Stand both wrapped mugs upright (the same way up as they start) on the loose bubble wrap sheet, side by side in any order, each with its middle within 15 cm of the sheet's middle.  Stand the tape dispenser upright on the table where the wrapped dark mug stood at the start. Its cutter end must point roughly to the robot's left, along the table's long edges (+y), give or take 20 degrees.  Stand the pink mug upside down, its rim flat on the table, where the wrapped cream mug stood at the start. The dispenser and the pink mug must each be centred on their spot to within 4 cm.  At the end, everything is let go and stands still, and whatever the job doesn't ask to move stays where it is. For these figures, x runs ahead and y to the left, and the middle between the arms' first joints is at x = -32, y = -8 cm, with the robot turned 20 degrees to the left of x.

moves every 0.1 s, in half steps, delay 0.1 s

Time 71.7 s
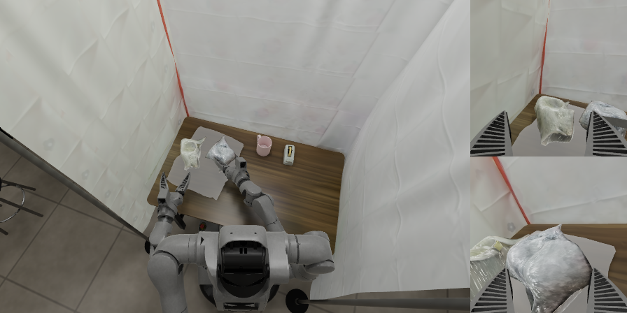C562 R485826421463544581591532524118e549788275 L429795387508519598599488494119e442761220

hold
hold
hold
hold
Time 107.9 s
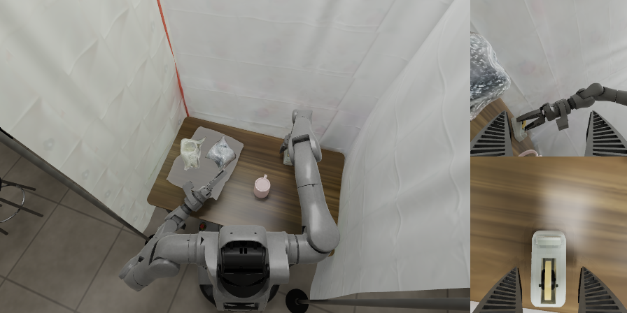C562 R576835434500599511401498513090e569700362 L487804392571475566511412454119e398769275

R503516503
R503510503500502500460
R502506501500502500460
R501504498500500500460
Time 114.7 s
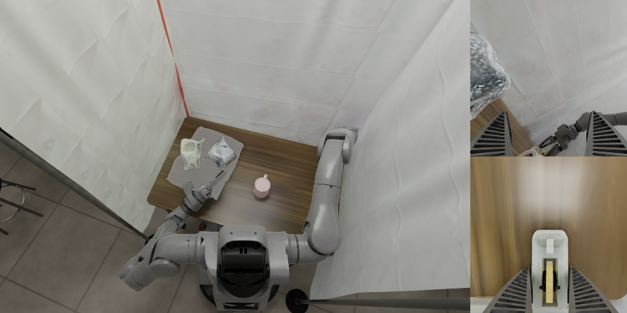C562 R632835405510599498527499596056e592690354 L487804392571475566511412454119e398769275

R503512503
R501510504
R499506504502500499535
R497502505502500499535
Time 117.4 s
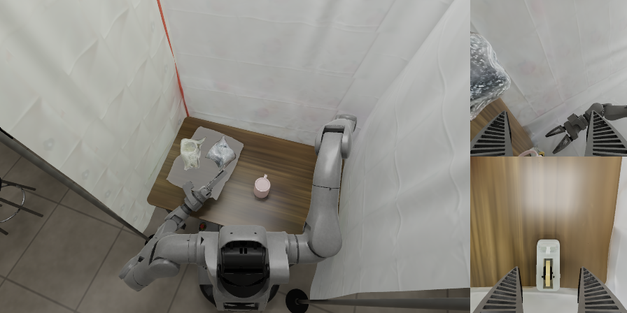C562 R624816408511599498527499596089e585676352 L487804392571475566511412454119e398769275

hold
hold
hold
hold
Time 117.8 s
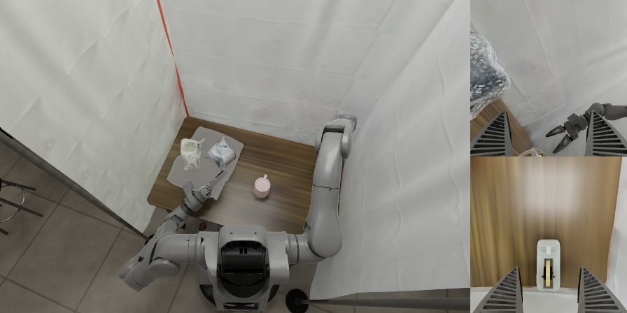C562 R624816408511599498527499596089e585676352 L487804392571475566511412454119e398769275

hold
hold
hold
hold
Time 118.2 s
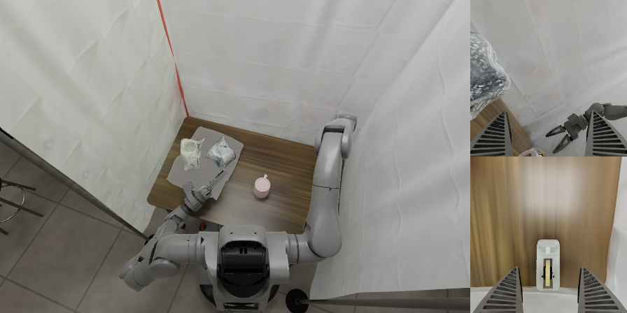C562 R624816408511599498527499596089e585676352 L487804392571475566511412454119e398769275

hold
hold
hold
hold
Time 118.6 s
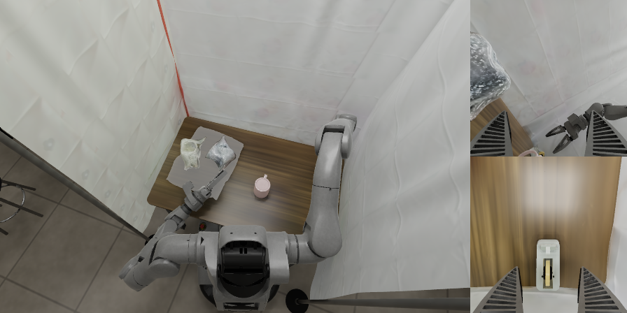C562 R624816408511599498527499596089e585676352 L487804392571475566511412454119e398769275

done
